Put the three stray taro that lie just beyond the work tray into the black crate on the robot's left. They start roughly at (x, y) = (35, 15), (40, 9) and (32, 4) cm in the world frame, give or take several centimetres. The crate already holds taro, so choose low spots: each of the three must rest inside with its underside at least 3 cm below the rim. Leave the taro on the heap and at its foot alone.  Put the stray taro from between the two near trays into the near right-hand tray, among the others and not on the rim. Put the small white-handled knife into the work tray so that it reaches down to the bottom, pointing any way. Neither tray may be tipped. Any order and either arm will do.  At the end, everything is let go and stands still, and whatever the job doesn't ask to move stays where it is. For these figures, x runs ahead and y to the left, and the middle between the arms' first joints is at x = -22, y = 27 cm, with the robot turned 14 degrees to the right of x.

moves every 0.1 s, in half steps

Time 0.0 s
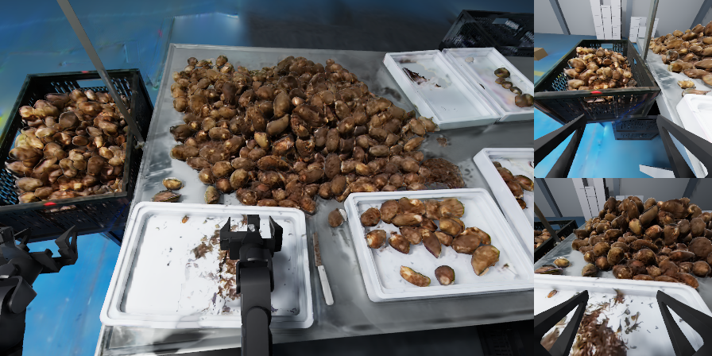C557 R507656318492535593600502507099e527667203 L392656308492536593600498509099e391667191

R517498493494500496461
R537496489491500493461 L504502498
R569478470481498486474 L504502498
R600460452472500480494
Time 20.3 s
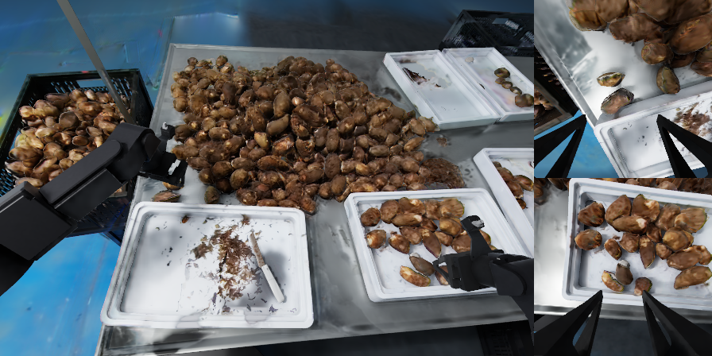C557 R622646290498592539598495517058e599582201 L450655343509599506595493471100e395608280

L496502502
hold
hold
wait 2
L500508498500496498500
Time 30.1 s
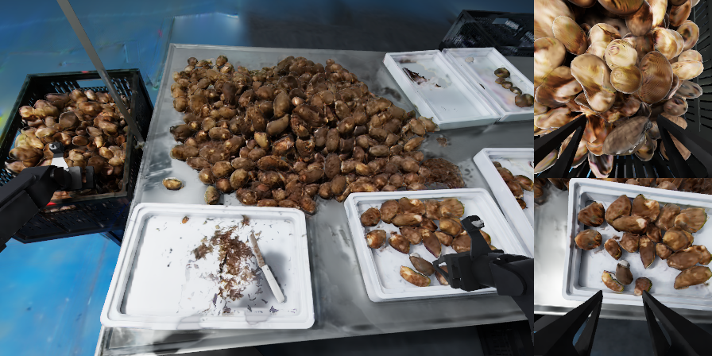C557 R622646290498592539598495517058e599582201 L371689360489588547598500521100e368614268

L508500503
L508500503
L506500502
L504500502
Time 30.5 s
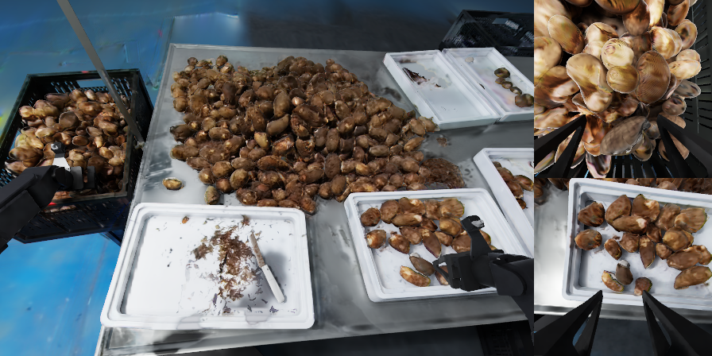C557 R622646290498592539598495517058e599582201 L372690360490588547598500521100e368614269

hold
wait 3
L470486494502498500500
L443476487504496500500
L458428497515502493500
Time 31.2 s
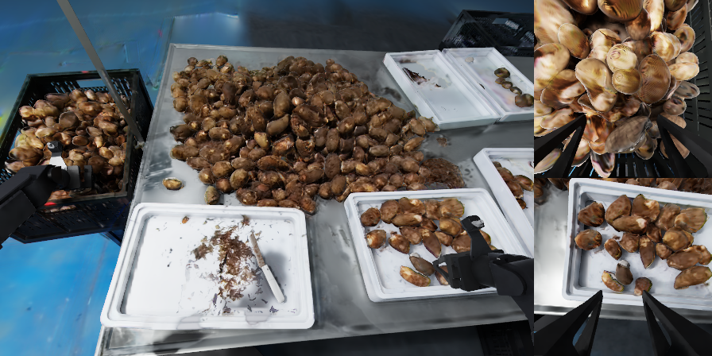C557 R622646290498592539598495517058e599582201 L369686360489586549598500521100e365613267

L480390504521506488500
L540356507524514482495
L580342509524520482495
L630372503516528481492e479494486
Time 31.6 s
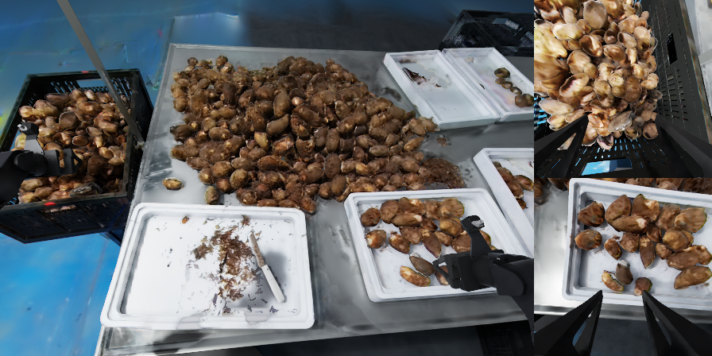C557 R622646290498592539598495517058e599582201 L375663361501581559599489513093e354609261

L655414489505530484492e510510503
L658460479497530488492
L675490470491534489493
L669496470493530489500
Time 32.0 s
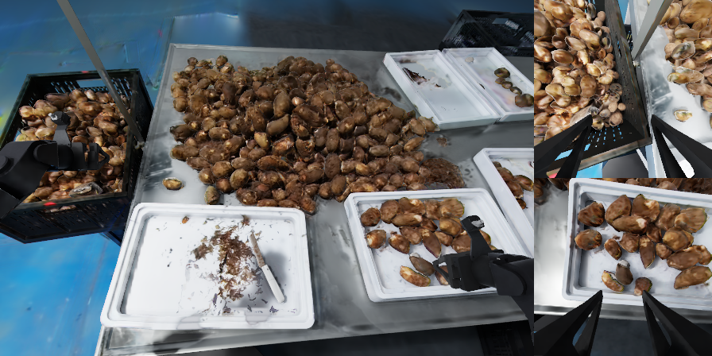C557 R622646290498592539598495517058e599582201 L403654358517581555598482496082e358610264

L659494471493528489500
L655494469493526491500
L655496469495524492500e570528528
L659492469497524492500e576530526
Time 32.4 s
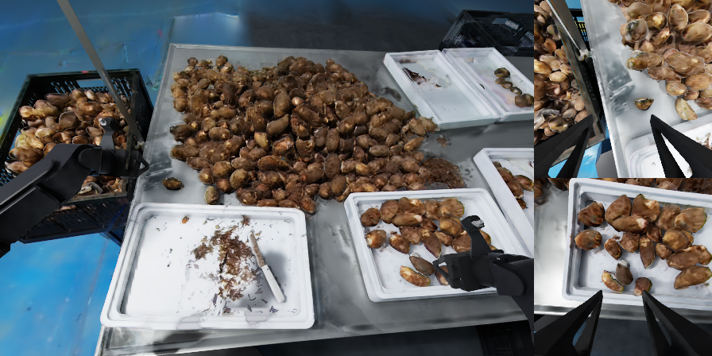C557 R622646290498592539598495517058e599582201 L432653354529583548596478481081e370613270

L663494467497522488500
L660506459493522489500
L656508457493524491500
L642522459492518495500
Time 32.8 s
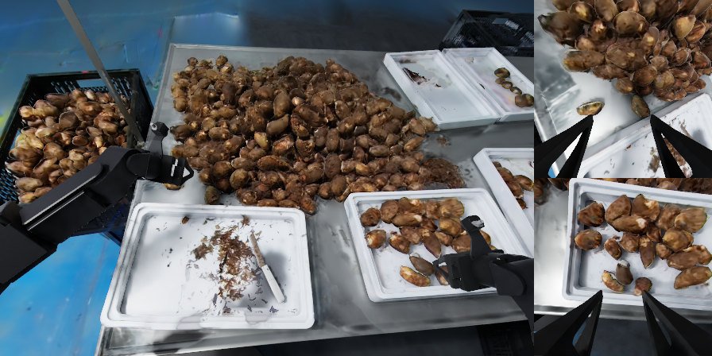C557 R622646290498592539598495517058e599582201 L463651347541581541590471467081e387615275

L623538466490510497500
L580546480492500501500e574524502
L547548492496494502500e557524495
L514540495494494500500
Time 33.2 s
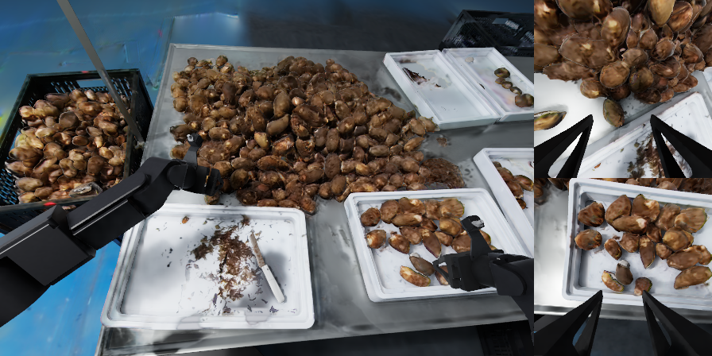C557 R622646290498592539598495517058e599582201 L480657345542582539589471465081e400618277

L496524498494496500500
L494510498
L498506496
L498506496
L498506496
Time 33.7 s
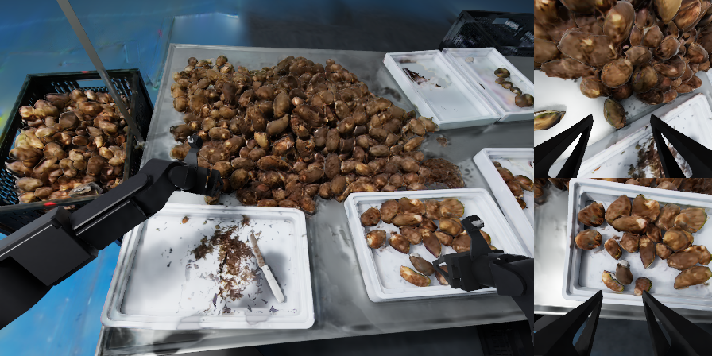C557 R622646290498592539598495517058e599582201 L479658345541582539590471467081e401618277

L498506496
L498506496
L498504498
hold
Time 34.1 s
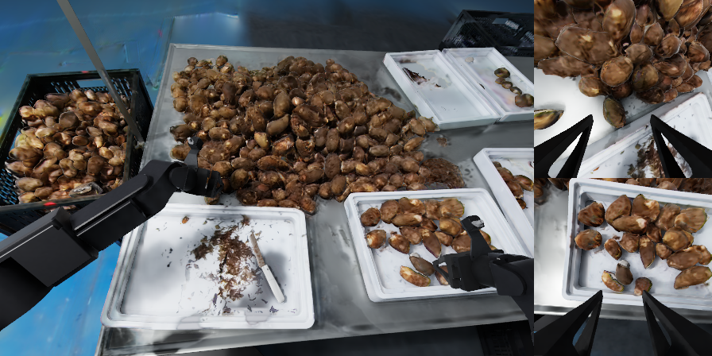C557 R622646290498592539598495517058e599582201 L479659344541583538590470467081e401619276

hold
hold
L514498501498500502495
L528498500496500504495
L519520508493494509492
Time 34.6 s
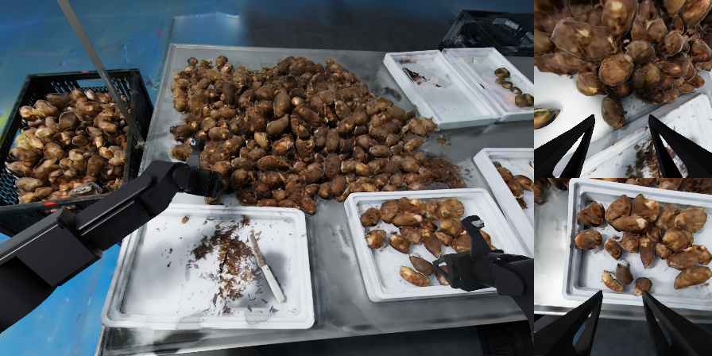C557 R622646290498592539598495517058e599582201 L481661344540584536590470469074e404618277

L505538514491490515493
L489548517491490517495
L487544513493492517500
L493536507495496516500
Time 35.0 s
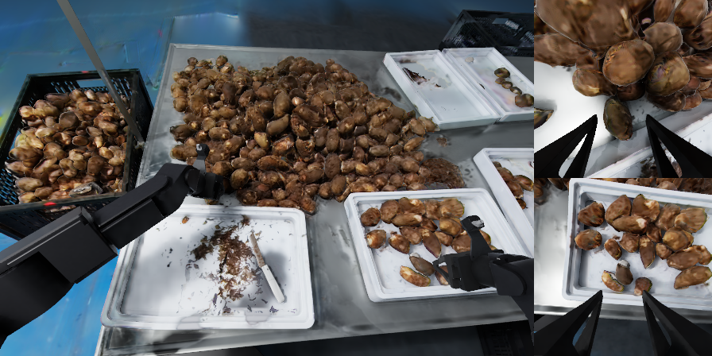C557 R622646290498592539598495517058e599582201 L480670345531590532594476477068e411617277

L502528506497500514500
L499524508499498512500
L491524511499496512500
L493512507499498510495
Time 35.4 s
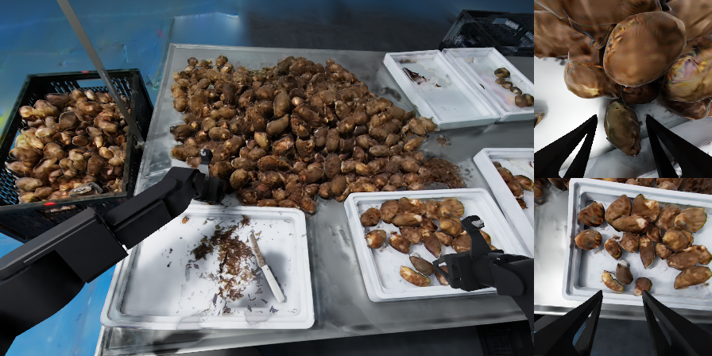C557 R622646290498592539598495517058e599582201 L480676345524592529596481479067e415617277

L497500508502500506495
L503492508504502502492
L503492506504502502492
L503490506504502502492
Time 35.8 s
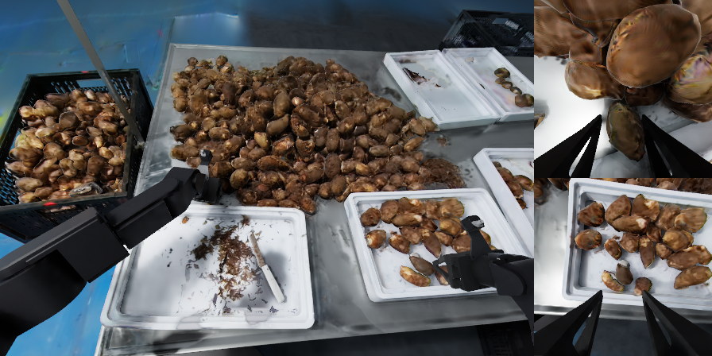C557 R622646290498592539598495517058e599582201 L479677345524593529596482479055e416617277

L503492506504500502492
L504492504502500502492
L502494502502502502492
L500498502502500502492
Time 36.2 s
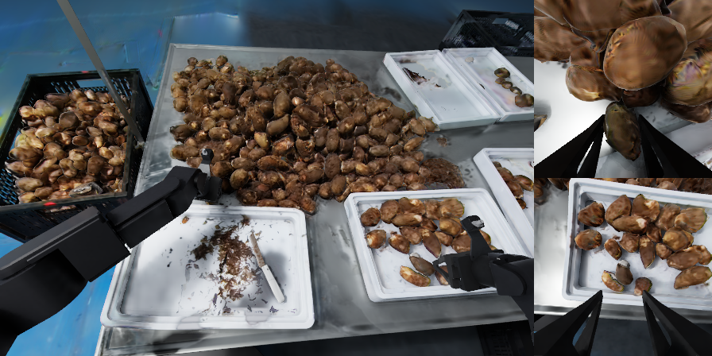C557 R622646290498592539598495517058e599582201 L480676346523593530596484478046e416616278

L500498502500500500495
L500498502500500500495
L500498502500500500506
hold
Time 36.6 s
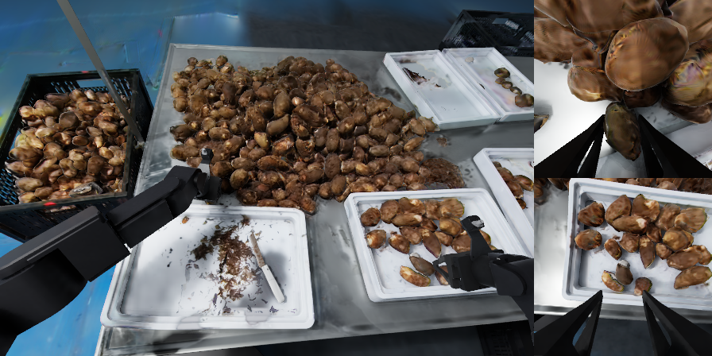C557 R622646290498592539598495517058e599582201 L479676346522593531596484478046e416616278

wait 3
L492494505500500498500
L481488510502498496500
L479476514504498494500
L483466513505500488500
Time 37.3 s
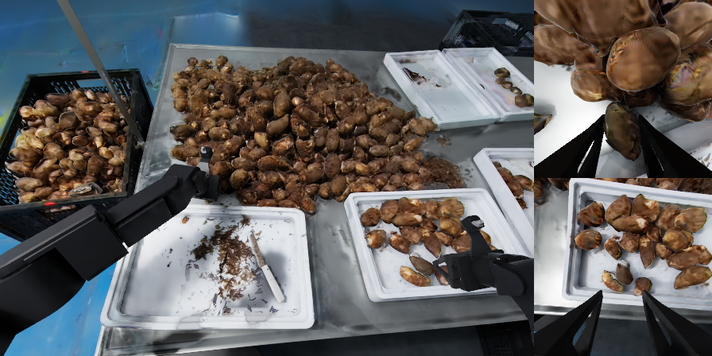C557 R622646290498592539598495517058e599582201 L479674346524592531596482478046e414616278

L483450515507502487500
L481436516511502485500
L473422516514502481500
L465414515516502481500
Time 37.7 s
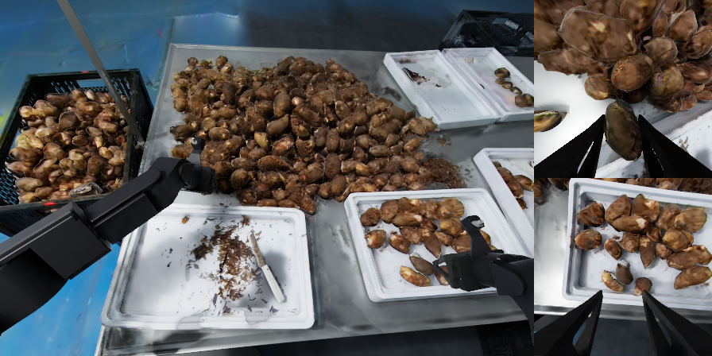C557 R622646290498592539598495517058e599582201 L477663348534587535593474475046e405616278

L427436514513498489500
L399460510510494497500
L367482511508490503500
L355494510506488504500
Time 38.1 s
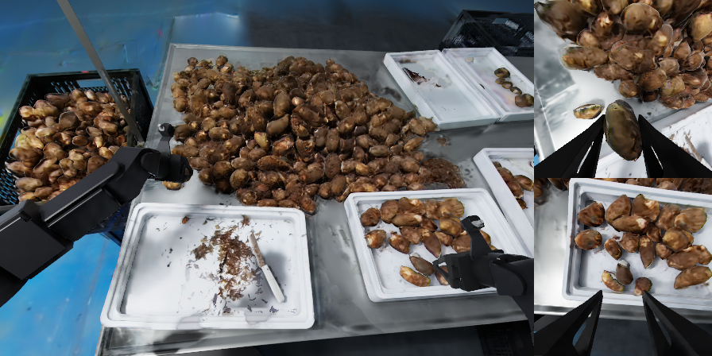C557 R622646290498592539598495517058e599582201 L458655352534584543594474477046e389615276

L351496510505486506500
L353498508506486504500
L353504504506486504500
L349508502503484506500
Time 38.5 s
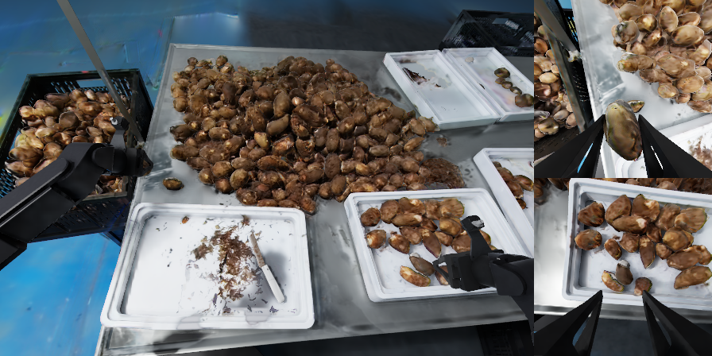C557 R622646290498592539598495517058e599582201 L431654354526583549597479485046e372614270

L348510500503484506500e420512449
L350506498503486506500e424512448
L352510492502486504500
L348510490503486506500
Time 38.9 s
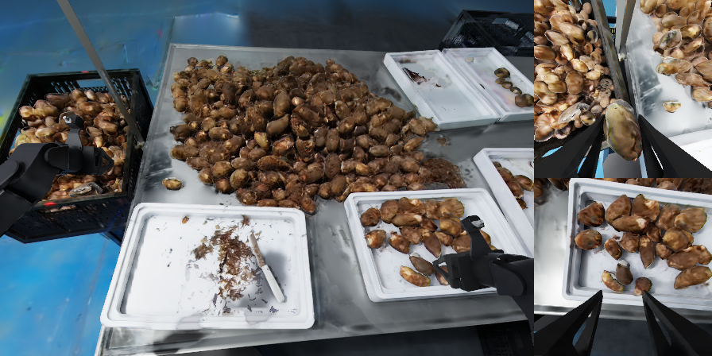C557 R622646290498592539598495517058e599582201 L404654355518583553598484493046e359615262

L348508490506484504500
L349510486506484504500
L353512486503484506500
L351512486503484506500
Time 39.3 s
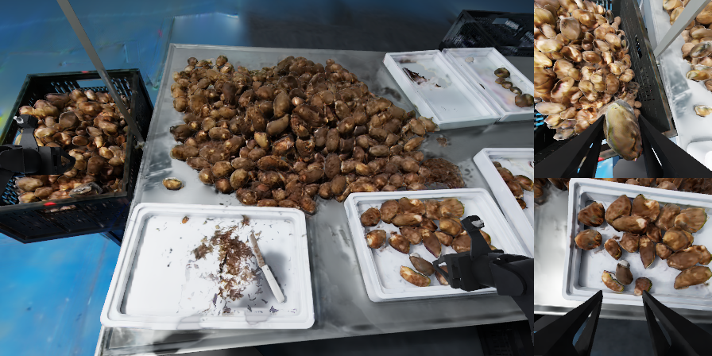C557 R622646290498592539598495517058e599582201 L379653355511580560599487499046e348613254

L349510488504482504500e458500452
L345512487504482504500e462500455
L366540489500484504500
L389564489496486506500
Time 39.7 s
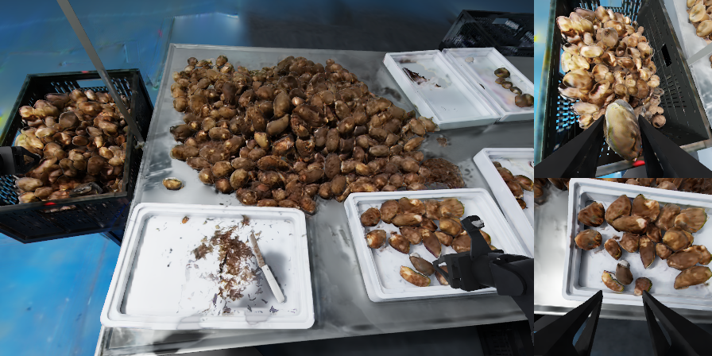C557 R622646290498592539598495517058e599582201 L357655355504577564599490505046e343612249

L427590490490486505500
L455608488486486505500
L481624488482490505500
L499632486480494504500
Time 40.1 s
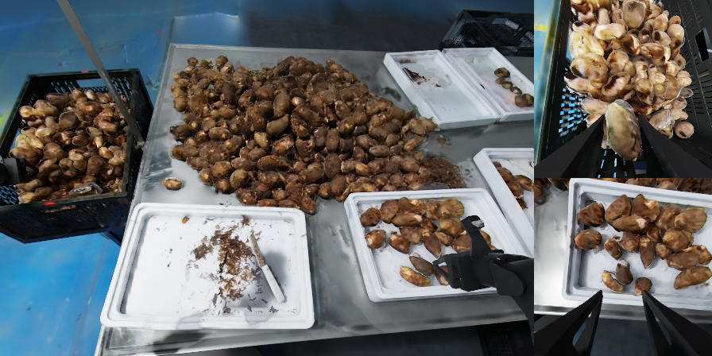C557 R622646290498592539598495517058e599582201 L349672356498581559599493513046e347614252

L485612483481492507500
L468588479483488507500
L466566479485488507500
L475552484485492509500
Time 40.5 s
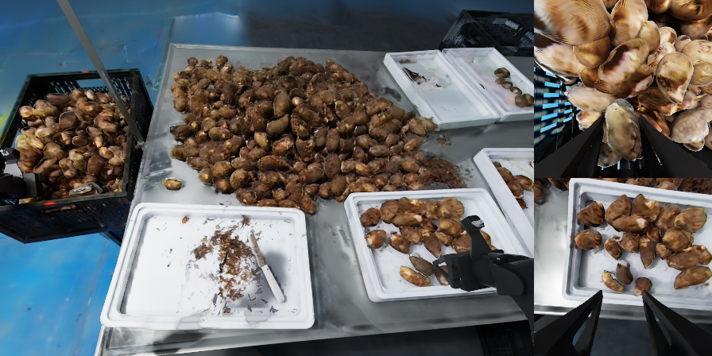C557 R622646290498592539598495517058e599582201 L346688353492586550598498518047e354617257

L487528493492496505514
L485518493496496504514
L483510491498496502510
L489504493
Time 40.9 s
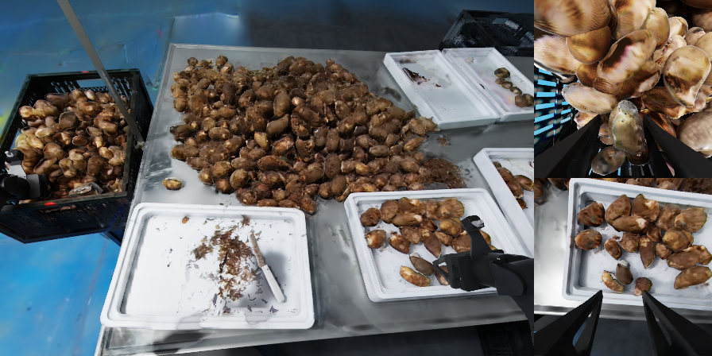C557 R622646290498592539598495517058e599582201 L346690353490587548598500520059e357617259

L491504493
L491504493
L491504493
L493504493
L496504496
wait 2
L473494486
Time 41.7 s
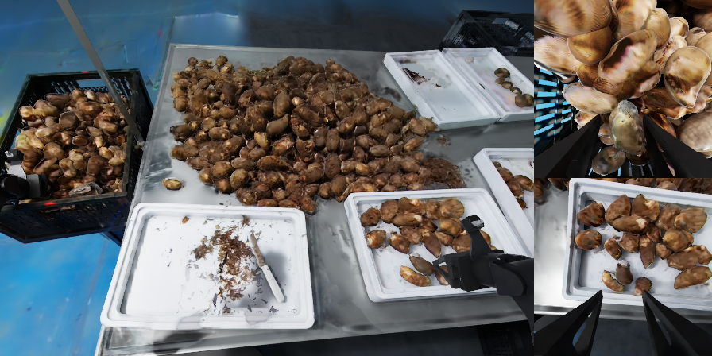C557 R622646290498592539598495517058e599582201 L346690353490587548598500520060e356616258

L448488472502498502500
L455442482512500499500
L480406498520504496500
L519366512527512494500
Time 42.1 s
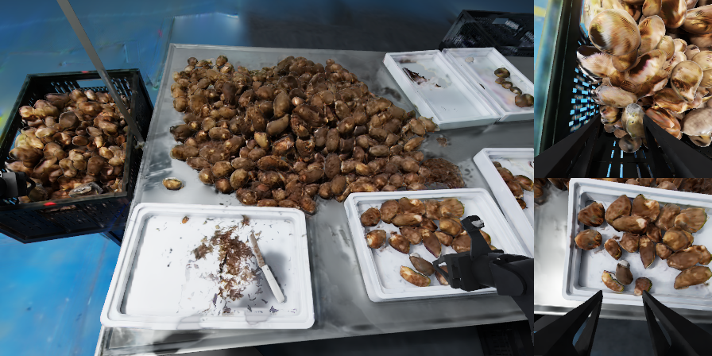C557 R622646290498592539598495517058e599582201 L338679350489584554598499521060e347615251

L556340525529516490500
L594362526523530494521
L605396523514538501521e492494495
L625444514505550512512e509500513
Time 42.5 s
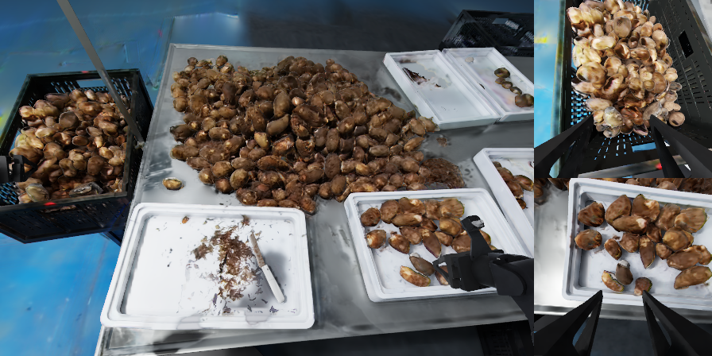C557 R622646290498592539598495517058e599582201 L352658353501579562600498501079e342612247

L641464516503556514500
L659482513499562518500
L661484515499560516500
L655478515501556516500
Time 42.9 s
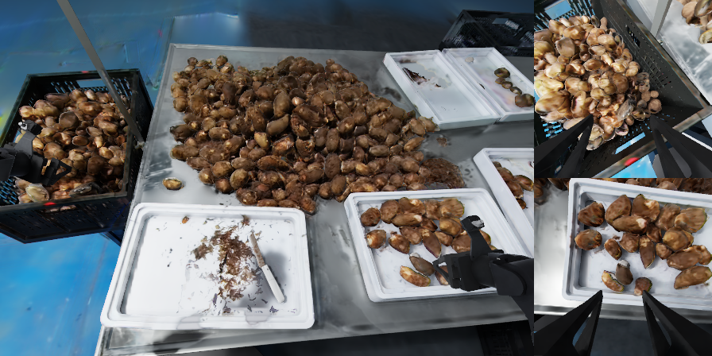C557 R622646290498592539598495517058e599582201 L378656354514581557592510463080e346610253

L649476512501556518500
L656474507501560516500
L654476507501560516500e563488559
L638484503499556516500e570486558
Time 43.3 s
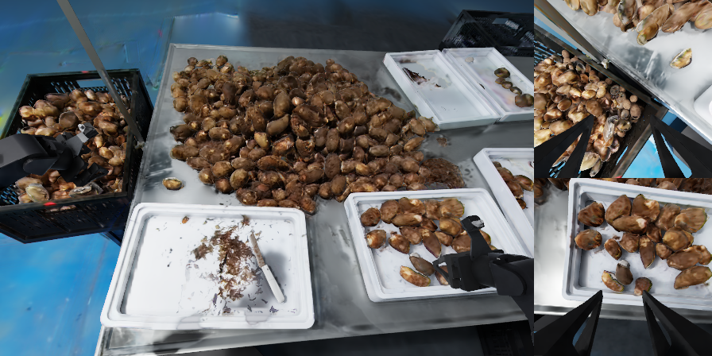C557 R622646290498592539598495517058e599582201 L407653354526584548566521428080e356606264

L626496502495550514500
L624496502497546516500
L636496501499544516500
L633512497497542516500
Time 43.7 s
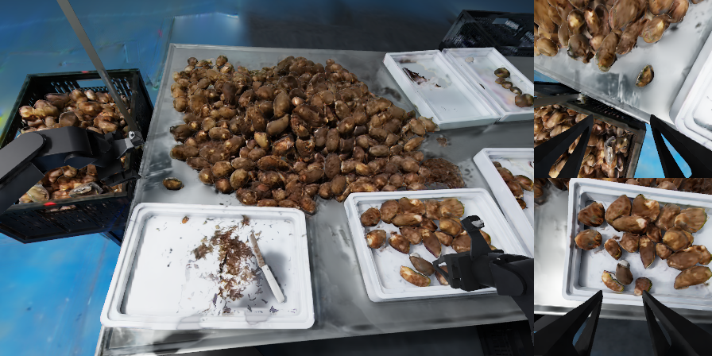C557 R622646290498592539598495517058e599582201 L432653353530588536536525410080e371602274

L615530495495538518500
L568536504495518512500
L539536511
L515520507
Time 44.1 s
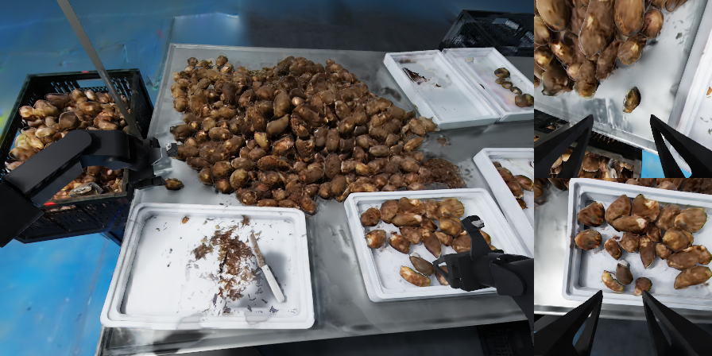C557 R622646290498592539598495517058e599582201 L445659354529591531523525406080e385600280

L502510502
L508500499
L508500499
L508502499
L510502497
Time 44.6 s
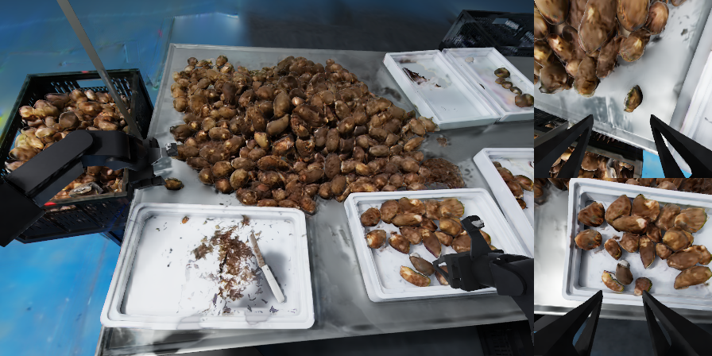C557 R622646290498592539598495517058e599582201 L445660354528591531524525406080e386600281

L510500497
L508498499
L504498500
hold
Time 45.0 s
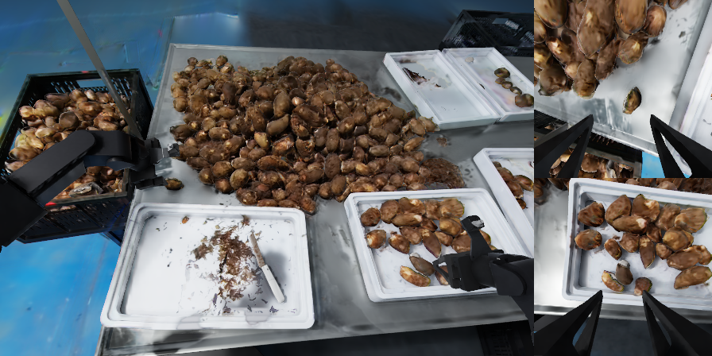C557 R622646290498592539598495517058e599582201 L446660354528591531523525406080e387600281

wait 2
L524508496500500502495
L549516492498502502495
L543530493495500508492
L512544501495496514492
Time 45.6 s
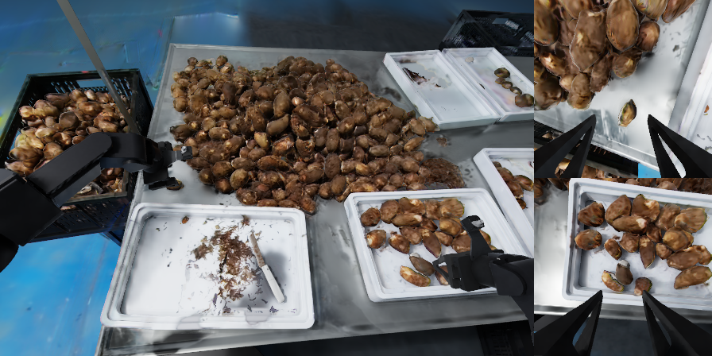C557 R622646290498592539598495517058e599582201 L454662353526592530522524405070e394600282

L486550505493492513492
L478548504491490513492
L488544501493492511494
L494542498495494512500
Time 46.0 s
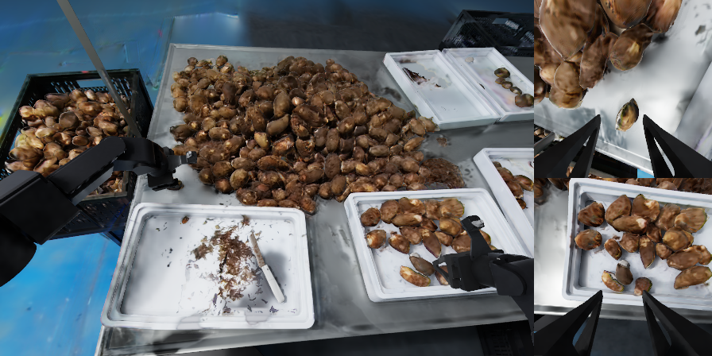C557 R622646290498592539598495517058e599582201 L452670355517595527525522406059e401600283

L488540497495494512500
L480540498495494510500
L484528499496496506495
L488516497498498504495
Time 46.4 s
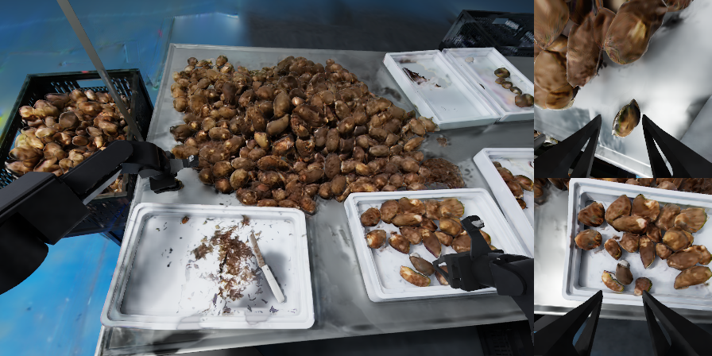C557 R622646290498592539598495517058e599582201 L450674355512596525527521406055e405600283

L494508498498500502492
L498506498500500502492
L496506500500500502492
L500504498500500500492
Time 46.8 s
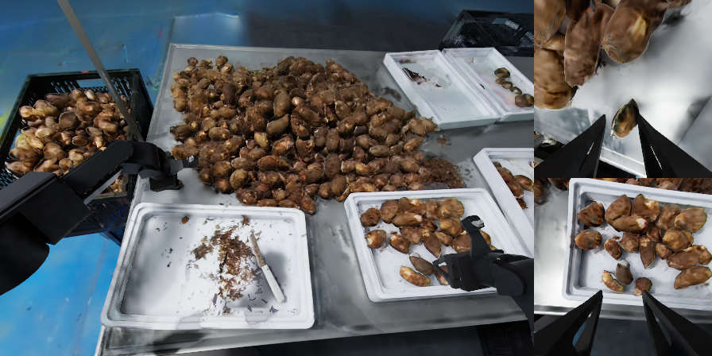C557 R622646290498592539598495517058e599582201 L450675355512596525527521406043e405600283

L498504498500500502492
L498504498500500500492
L498504498500500500492
L496504500500500500492
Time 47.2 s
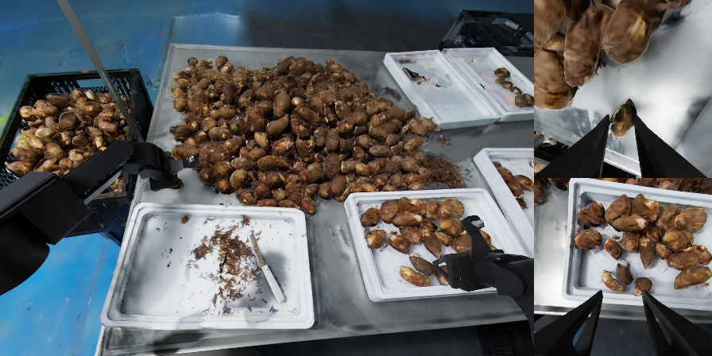C557 R622646290498592539598495517058e599582201 L450675355512596525527521406034e405600283

L496506500500500500492
L496504498500500502495
L498504498500500502495
L496504498500500500506
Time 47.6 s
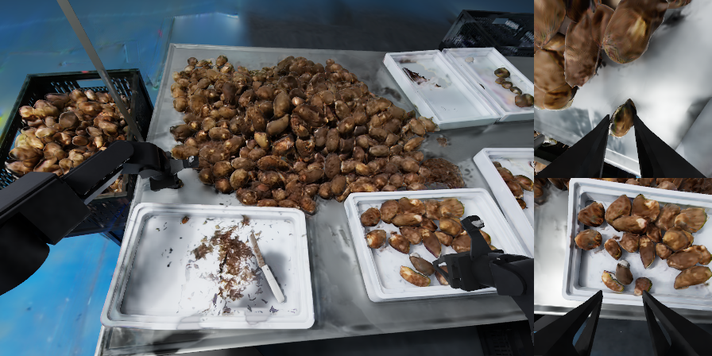C557 R622646290498592539598495517058e599582201 L450675355512596525527521406034e406600283

L496504498
L500504498
L500504498
L500504498
L500504498
L500504498
L500504498
L500504498
L498504498
L498504498
L500504498
L500504496
L482498501500498500500
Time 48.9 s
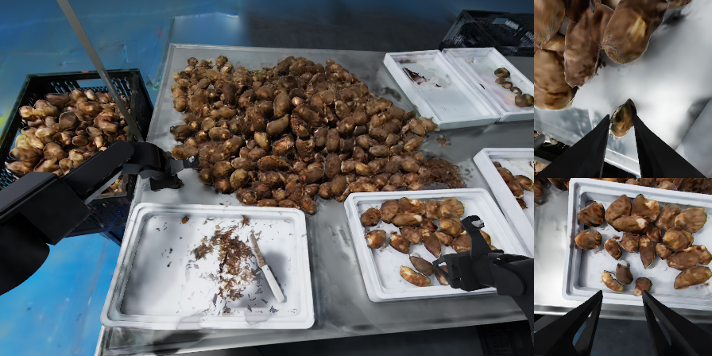C557 R622646290498592539598495517058e599582201 L450675355512596525526522406034e405601283

L466494503500496498500
L474474504503500492500
L484456505505502488500
L494434505509506485506
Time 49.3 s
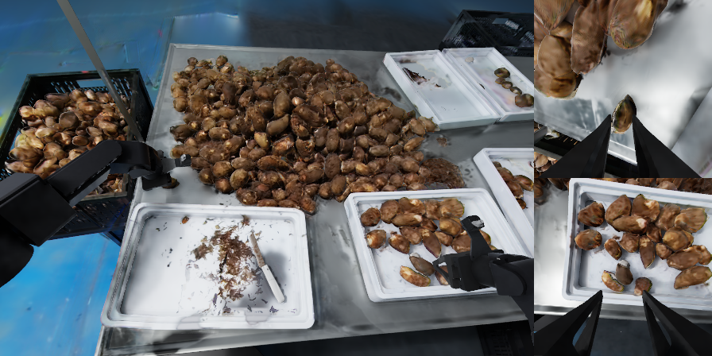C557 R622646290498592539598495517058e599582201 L446672354515595527527522406029e397601282

L505416508514508481500
L490422505514504479506
L472432500512498481500
L500500500500500500506
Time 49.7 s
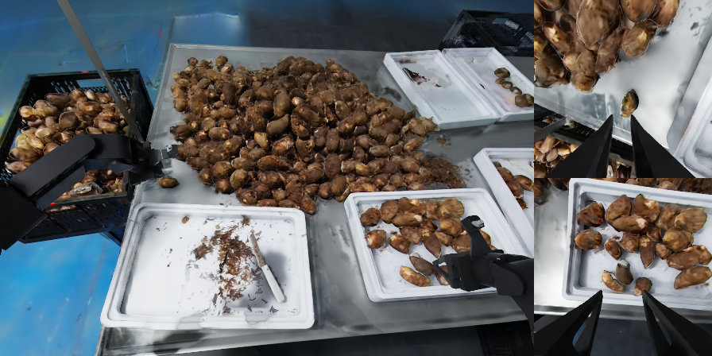C557 R622646290498592539598495517058e599582201 L442662354524592532528525407024e386602280

L500500500500500500500
L512492501500498498506
L508472505504502494500
L491476511504498498506
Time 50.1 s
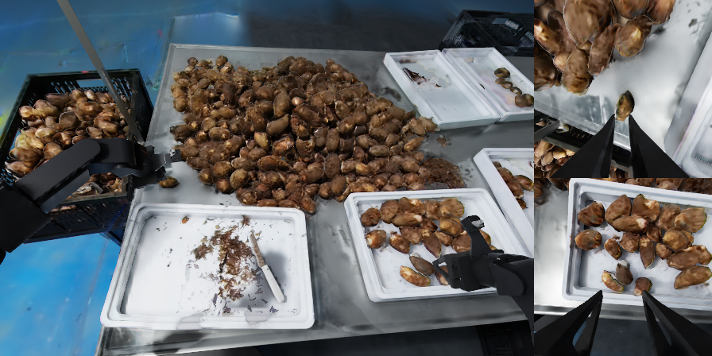C557 R622646290498592539598495517058e599582201 L445665353524592531527524407019e387603280

L489478511
L491478511502498498506
L495478510
L495484508502500498506
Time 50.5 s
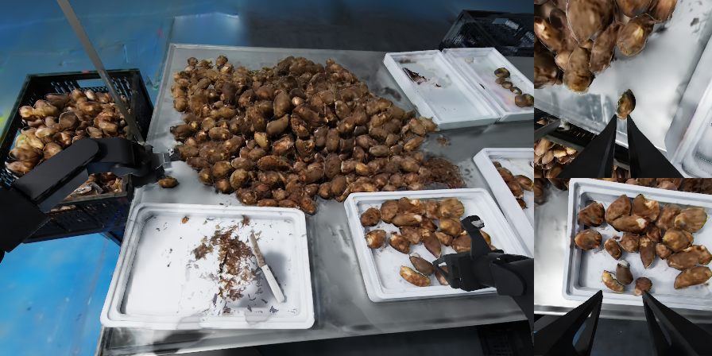C557 R622646290498592539598495517058e599582201 L444664353524592531528524407014e386603280

L496488506
L496488506502500500506
L502490504
L504494502500500498506
